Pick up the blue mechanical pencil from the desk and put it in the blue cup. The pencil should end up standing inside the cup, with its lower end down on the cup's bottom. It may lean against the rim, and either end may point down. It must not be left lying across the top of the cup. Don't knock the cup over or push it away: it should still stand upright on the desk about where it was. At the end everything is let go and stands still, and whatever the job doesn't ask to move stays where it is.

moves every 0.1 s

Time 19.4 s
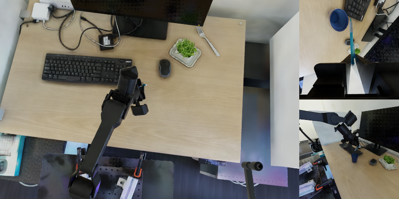C577 R492729319535575556469453583008

R492494504492482477492
R495500502495488484492
R496504502496492488492
R497502501498496494492
R498500500
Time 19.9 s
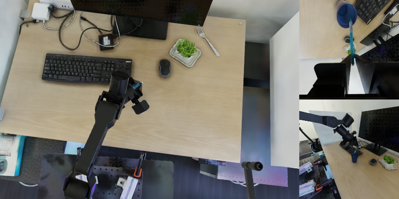C577 R489731320542571556446469579008

R499497500
R499497501
R499497501
R498498501
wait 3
R500506500
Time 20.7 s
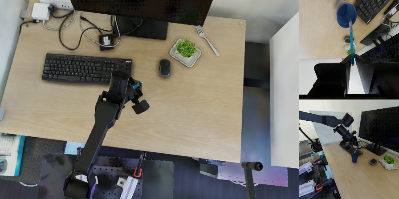C577 R489730320541571557446469578008

R499513501
R500525502
R500532502
R501535501
R500535501
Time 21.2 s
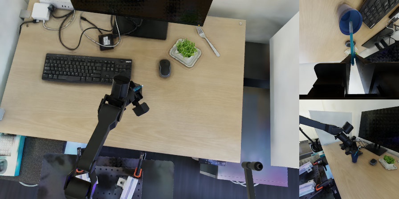C577 R489743320541571557446469578008

R500527501
R500523501
R501516500
R500512500
R500507500
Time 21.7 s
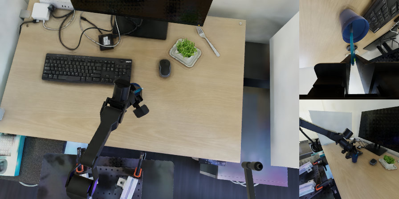C577 R489752320541571557446469578008

R500505501
R500502501
hold
hold
hold
hold
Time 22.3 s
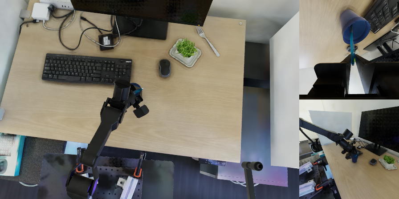C577 R489753320541571557446469578008

R501501500500500500536
R500501500499500500536
R499501500499500500530
R500498501500500500509
hold
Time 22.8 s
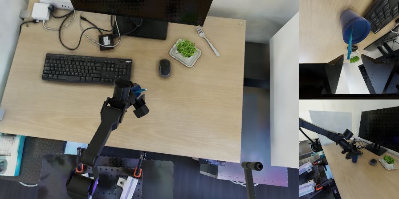C577 R489753320541571556446469579045

hold
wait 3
R497493497
R496486494
R492475490
R490468486
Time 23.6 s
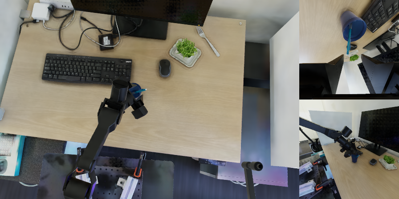C577 R488748318541572556446469579044

R489468485
R491468486
R493477490
R495483493
R497492497
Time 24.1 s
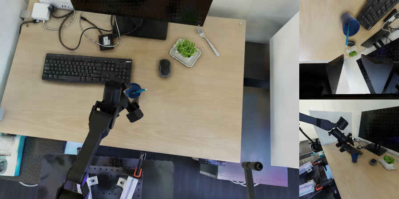C577 R484734312541571556446469579044

R499498499
hold
hold
hold
hold
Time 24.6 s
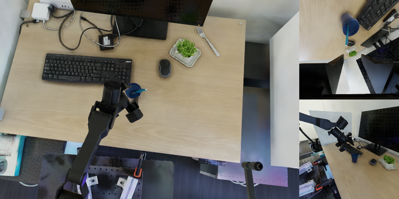C577 R483734312541571556446469578044

hold
hold
hold
hold
hold
